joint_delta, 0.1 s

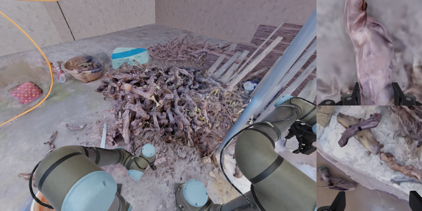R joints -147 -105 -76 -89 89 -133, 205 -838 419, 0 0 -100, 97 -26 0, 87. L joints -121 -94 -149 -23 93 -153, 216 -9 95, 9 4 -100, 84 53 10, 46. Camera -114 -67 1073, 70 0 -71, 0 -100 0

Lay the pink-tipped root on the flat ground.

L500493499507500500460
